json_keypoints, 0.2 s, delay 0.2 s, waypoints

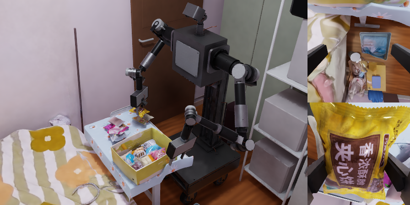R 382 -107 127, 1 0 -100, 89 45 1, 51. L 494 441 188, 9 -19 -98, -99 -9 -7, 76. Camera 1212 1303 1316, -46 -69 -56, -83 56 0
{"right": {"points": [380.6, -107.1, 247.5, 350.1, -122.8, 127.1, 413.5, -90.6, 127.9]}, "left": {"points": [483.8, 464.1, 305.7, 446.7, 436.8, 185.0, 542.1, 445.9, 191.8]}}

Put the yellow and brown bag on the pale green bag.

{"right": {"points": [337.8, -126.6, 217.5, 307.9, -141.8, 97.2, 369.7, -110.3, 97.8]}, "left": {"points": [484.7, 462.4, 304.8, 447.9, 433.5, 184.4, 542.8, 442.1, 191.3]}}
